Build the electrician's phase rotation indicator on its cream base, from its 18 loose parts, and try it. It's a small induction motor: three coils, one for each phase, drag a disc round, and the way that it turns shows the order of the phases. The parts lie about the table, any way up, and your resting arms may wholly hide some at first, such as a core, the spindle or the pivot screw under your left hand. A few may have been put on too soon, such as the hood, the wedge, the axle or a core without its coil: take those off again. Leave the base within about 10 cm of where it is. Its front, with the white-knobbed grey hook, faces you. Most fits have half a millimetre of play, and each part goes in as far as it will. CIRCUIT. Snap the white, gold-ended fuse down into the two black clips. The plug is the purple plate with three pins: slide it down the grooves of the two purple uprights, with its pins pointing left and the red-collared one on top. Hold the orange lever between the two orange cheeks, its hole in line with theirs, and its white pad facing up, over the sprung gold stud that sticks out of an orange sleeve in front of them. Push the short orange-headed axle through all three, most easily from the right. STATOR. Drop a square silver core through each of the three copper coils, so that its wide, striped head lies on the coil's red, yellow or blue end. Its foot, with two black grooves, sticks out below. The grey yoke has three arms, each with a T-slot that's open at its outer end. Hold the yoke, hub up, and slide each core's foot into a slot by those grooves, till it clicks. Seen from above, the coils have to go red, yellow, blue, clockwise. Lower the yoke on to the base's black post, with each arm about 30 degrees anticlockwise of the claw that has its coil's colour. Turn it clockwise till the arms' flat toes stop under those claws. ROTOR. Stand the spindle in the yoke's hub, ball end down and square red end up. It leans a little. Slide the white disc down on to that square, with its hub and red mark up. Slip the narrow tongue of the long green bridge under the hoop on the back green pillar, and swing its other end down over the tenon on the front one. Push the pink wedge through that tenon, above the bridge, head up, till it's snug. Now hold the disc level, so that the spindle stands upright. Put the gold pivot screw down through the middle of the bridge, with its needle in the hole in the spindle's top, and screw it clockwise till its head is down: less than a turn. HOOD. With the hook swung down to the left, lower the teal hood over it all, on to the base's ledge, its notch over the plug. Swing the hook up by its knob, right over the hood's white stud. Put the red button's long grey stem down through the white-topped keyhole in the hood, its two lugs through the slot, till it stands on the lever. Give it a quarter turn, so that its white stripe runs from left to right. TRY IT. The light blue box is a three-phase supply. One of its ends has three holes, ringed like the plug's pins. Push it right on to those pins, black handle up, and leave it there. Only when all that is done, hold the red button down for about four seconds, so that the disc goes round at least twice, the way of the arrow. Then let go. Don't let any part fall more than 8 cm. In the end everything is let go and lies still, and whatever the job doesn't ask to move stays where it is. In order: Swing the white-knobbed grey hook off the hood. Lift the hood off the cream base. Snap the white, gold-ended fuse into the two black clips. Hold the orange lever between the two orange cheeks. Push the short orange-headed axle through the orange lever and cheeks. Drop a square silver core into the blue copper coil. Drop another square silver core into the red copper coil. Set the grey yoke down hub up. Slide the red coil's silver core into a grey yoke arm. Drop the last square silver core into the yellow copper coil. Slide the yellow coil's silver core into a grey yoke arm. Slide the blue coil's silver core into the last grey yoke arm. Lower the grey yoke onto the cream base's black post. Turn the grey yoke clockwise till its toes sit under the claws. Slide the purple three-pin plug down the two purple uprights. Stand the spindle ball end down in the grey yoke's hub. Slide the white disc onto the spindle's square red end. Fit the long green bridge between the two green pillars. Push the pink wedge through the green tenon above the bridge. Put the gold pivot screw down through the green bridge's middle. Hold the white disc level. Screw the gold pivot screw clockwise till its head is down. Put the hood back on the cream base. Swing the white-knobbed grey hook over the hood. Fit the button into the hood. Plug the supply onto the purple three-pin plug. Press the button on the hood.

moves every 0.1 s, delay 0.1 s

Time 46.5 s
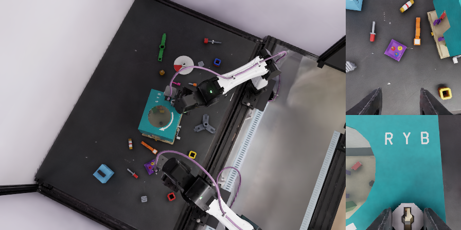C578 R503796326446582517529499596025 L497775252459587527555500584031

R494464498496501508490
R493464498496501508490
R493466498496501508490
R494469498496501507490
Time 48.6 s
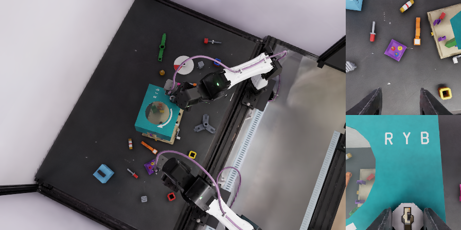C578 R502781326440579515529504596025 L497775252459587527555500584031

R499502499
R499503500
R500503500
R500503500
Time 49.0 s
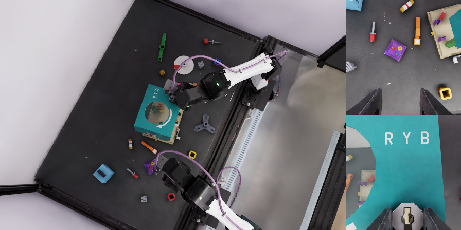C578 R502781326440578514529505596025 L497775252459587527555500584031

R500503500
R501503501
R501503501
R501502502
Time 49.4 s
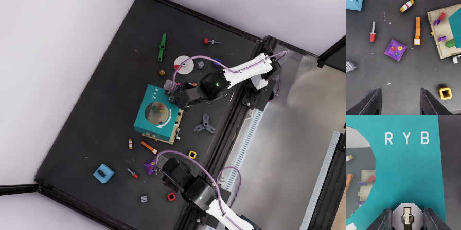C578 R501782326440579514529505596025 L497775252459587527555500584031

R501501502
R501501502
R501501501
R501501501
R501501501
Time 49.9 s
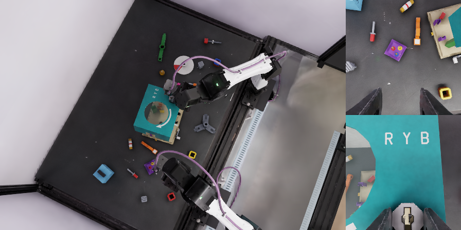C578 R501782326440578515530505595025 L497775252459587527555500584031

R501501501
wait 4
R494500507
R486500514
R476500523500501499490
R467499529
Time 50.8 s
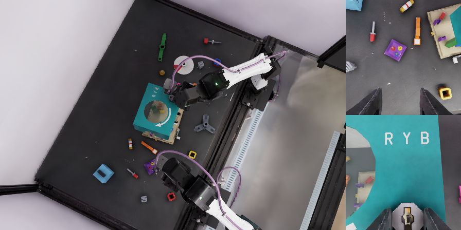C578 R500783328441579517532504595025 L497775252459587527555500584031

R465495526499499500490
R465490523498497501490
R466487520498496501490
R464488521498496501490
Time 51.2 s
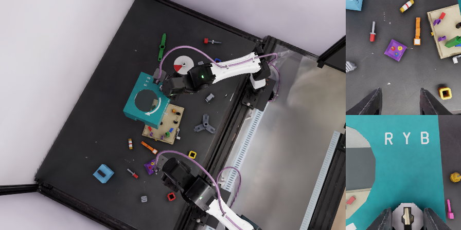C578 R489784340443579522538502593025 L497775252459587527555500584031

R475492515498495499490
R478496516498495498490
R478497517498495497490
R475495519498496499490
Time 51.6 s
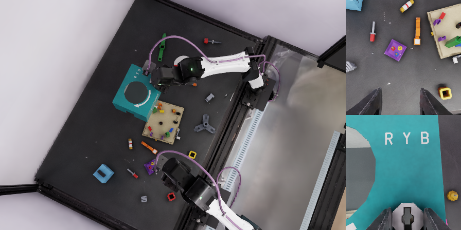C578 R480784347443579523539501592025 L497775252459587527555500584031

R474497521498496501490
R478501520498496502490
R481502514498496502490
R480498509498495505490
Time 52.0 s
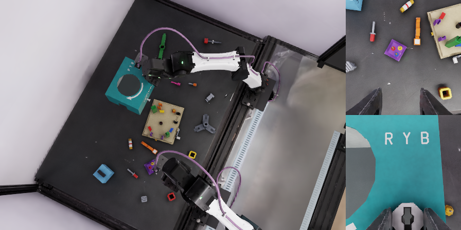C578 R473786356444579525542500591025 L497775252459587527555500584031

R477496506497495507490
R477496505497495507490
R479500505497496506490
R481505504498496503490
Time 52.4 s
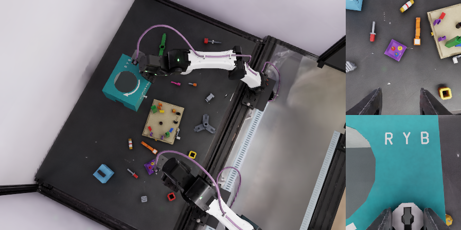C578 R469789360443578526543501590025 L497775252459587527555500584031

R484506501498496502490
R486506499497495502490
R488505498497496501490
R489505497497496501490
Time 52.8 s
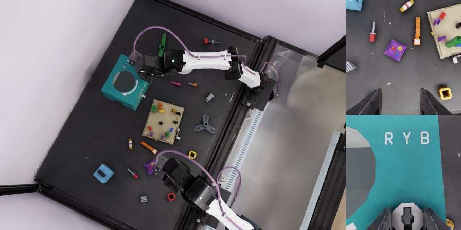C578 R467794361445579527543500590025 L497775252459587527555500584031

R491511496497496499490
R492516494497496498490
R493520494498497499490
R493523494498497501490
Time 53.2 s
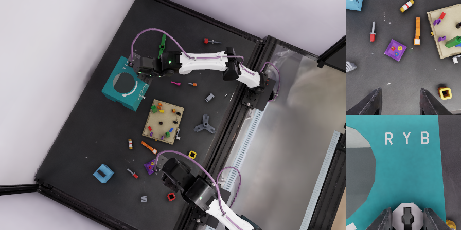C578 R465799362448581527543498590025 L497775252459587527555500584031

R494525494498497501490
R495517494498497502490
R493502494497498506490
R490494495497498508490
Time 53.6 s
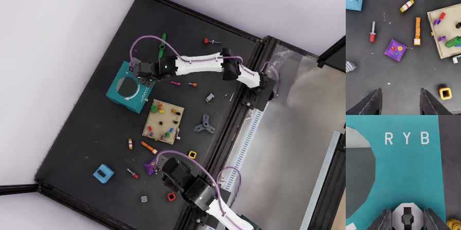C578 R466811362453584527543495590025 L497775252459587527555500584031

R492493495497498507490
R494489495497498506490
R495490494497498506490
R497491495498498505490
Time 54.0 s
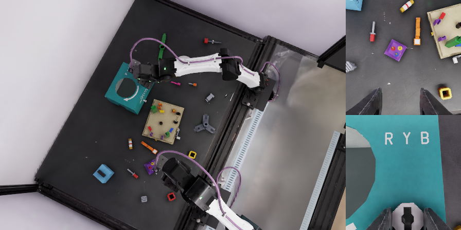C578 R465815362451583527543496590025 L497775252459587527555500584031

R498493495498498504490
R500490495498498503490
R502488496498497502490
R503488496498497502490
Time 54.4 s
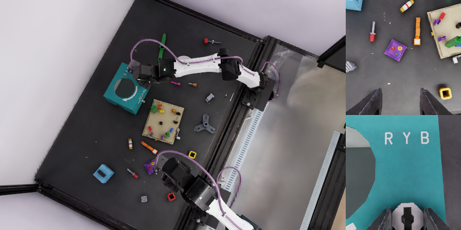C578 R463816362449582527544498590025 L497775252459587527555500584031

R503488496498497502490
R503487495498497501490
R503487495498497501490
R503487495498497501490
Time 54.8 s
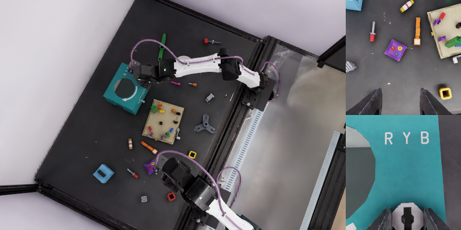C578 R463816362448581527544498590025 L497775252459587527555500584031

R503488496498497501490
R502488496
R501490497
R499495498
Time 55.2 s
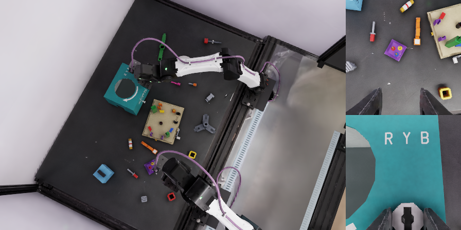C578 R464814361448582525542500591025 L497775252459587527555500584031

hold
R499503500
R499503500
R499503500
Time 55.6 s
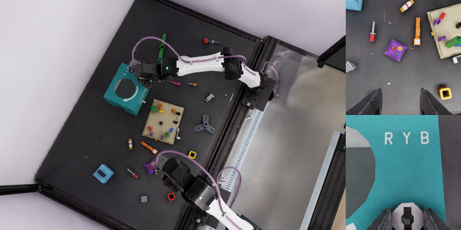C578 R464812360447581524541501591025 L497775252459587527555500584031

R499503501
R499503501
R499503501
R499503500
R499503500
R499503500
R499503500
R499503501
R499502501
R499502501
R499505500
R498508500
R498508501
R498511501
R497512501501501500490
R497511501
R497510501
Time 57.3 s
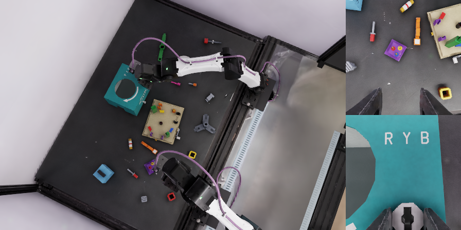C578 R465814360447582524541500591025 L497775252459587527555500584031

R496511502
R497513502
R498513502
R498512503
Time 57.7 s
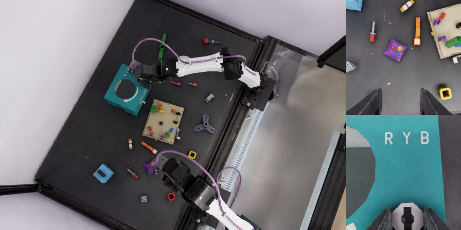C578 R464815360447581524541501591025 L497775252459587527555500584031

R498510502
R497508502
R497507502
R497507503
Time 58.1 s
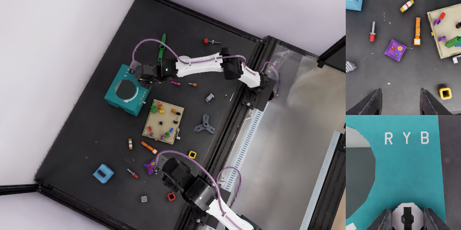C578 R464816360447581524541501591025 L497775252459587527555500584031

R498507502
R498508502
R499507502
R500506503
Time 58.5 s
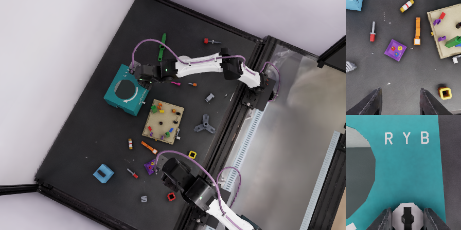C578 R464817360446581524541501591025 L497775252459587527555500584031

R501504502
R501504502
R501504501
R501504501
R500500500500500500490
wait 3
R500500499500500500516
R500500499500500500516
R500500500500500500515
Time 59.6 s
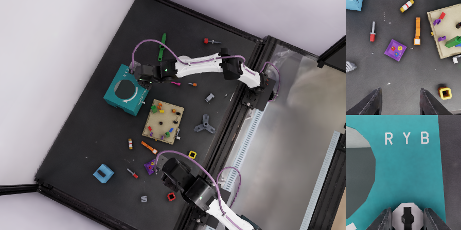C578 R463816361446580524542501591032 L497775252459587527555500584031

R503502500
R506504499499499497500
R506504498499499497500
R506504498499499497500
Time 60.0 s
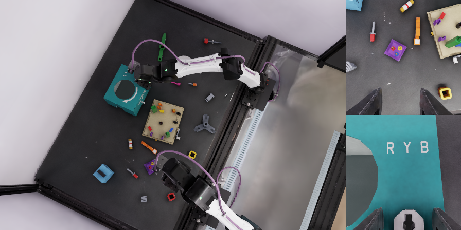C578 R462816361444579525542501591039 L497775252459587527555500584031

R508498496499499497500 L494506503500502500500
R511493495 L488513506499504500500
R514487494 L480523512498508499500
R515481494 L473532517497511499500
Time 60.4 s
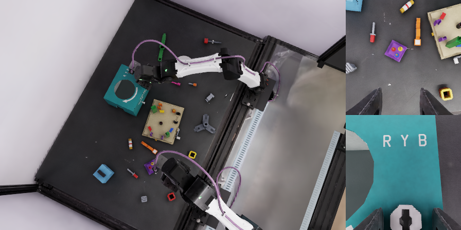C578 R463817361446580525542500591039 L495777253460587527556500583031

R516478493 L472531520498513499500
R515479493 L471530522499516500500
R510479493 L470528523499518501500
R507480493 L469530524499519501500
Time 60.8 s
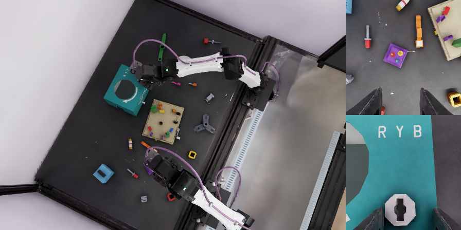C578 R466817361449582525542499591039 L487787257466590527565501576031

R505479493499500503500 L469534524498520500500
R505479493499500503500 L469535524498521499500
R505479493499500503500 L471532522498521500500
R503480494499499503500 L471531522499521500500
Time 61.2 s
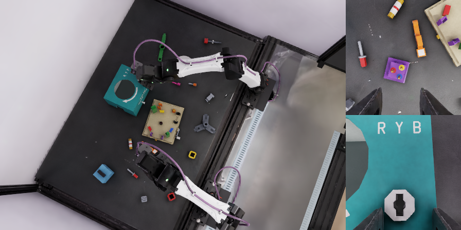C578 R467815360449582525542499591039 L478798263474592528577502564031

R502485497499500503500 L472531521499522500500
R500493500 L473529520499521500500
L472528521499521500500
R499506501 L469524523500521501500
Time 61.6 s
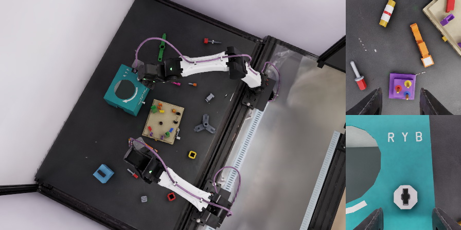C578 R467810359446580524542501591039 L472808267482594528586501551031

R499506501 L467521524501520501500
R499505501 L467522523501519501500
R499505501 L468525522500519501500
R499505500 L471524520500518500500
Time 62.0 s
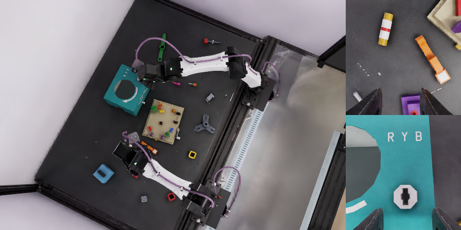C578 R468810359446580524542501591039 L463818273489595528594501535031

R499505500 L478516515501514501500
R499505501 L482513513502511500500
R499505500 L485510511502509501500
R499505500 L484510513502508500500
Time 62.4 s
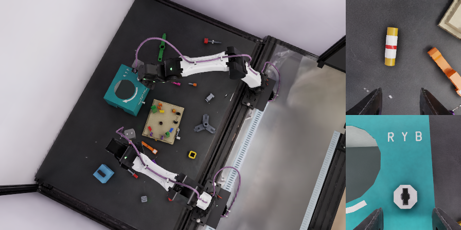C578 R468810359446580524542501591039 L457825278493596527597501523031

R499505500 L486511511501507500500
R499505500 L491508508502506499500
R499504500 L495506507502504499500
R499504500 L496505507502503500500
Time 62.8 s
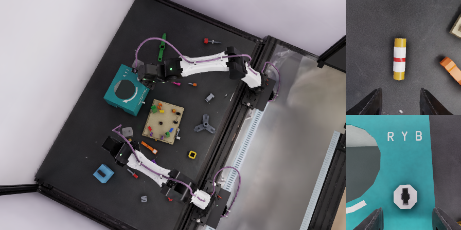C578 R468810359446581524542501591039 L453829280495596526598501518031

L496505508503502500500
L497507508503502500500
L498508508502503500500
L499509508502502499500
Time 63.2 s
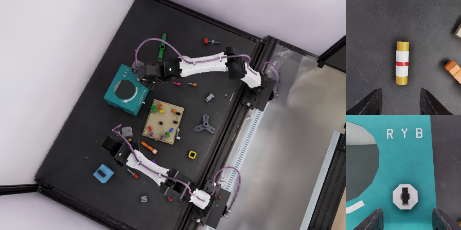C578 R468812359447581524542500591039 L452831281494596527598502517031

L500508506502502498500
L501506505501502498500
L502503504502502498500
L502501504
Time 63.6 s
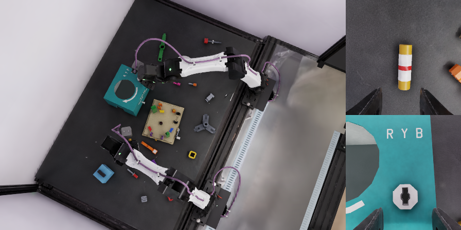C578 R468812359447581524542500591039 L451833281494596527598501517031

L502501504502502499500
L502501504
L502501504
L502501503
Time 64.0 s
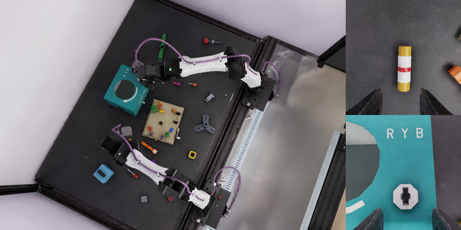C578 R467812359447581524542501591039 L451833282494596528599501517031

L501501502
hold
hold
hold
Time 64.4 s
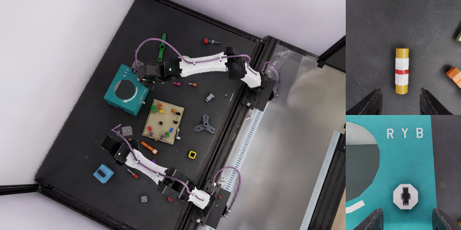C578 R467812359447581524542501591039 L452833282495596529599500516031

hold
L499506503
L499513505499501500500
L499512505
L499515504
L498512503
L498512503
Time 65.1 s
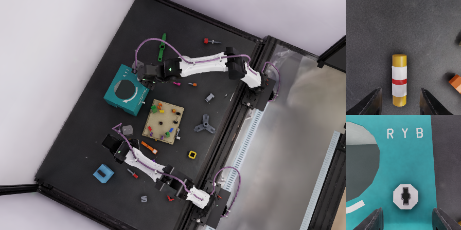C578 R467812359447581524542501591039 L452837284497596528599499514031

L499511502
L501512501
L502513500
L503514499
